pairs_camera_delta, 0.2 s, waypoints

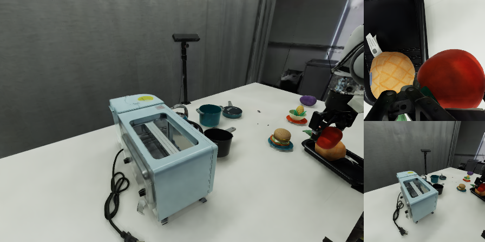R 490 57 612, 1 88 48, -99 9 -14, 70. Camera 484, -1 -87 -50

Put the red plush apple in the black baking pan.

position x=+45 y=+4 z=-17 rotation rx=+0.9 ry=-1.9 rz=-0.8 grip=-40
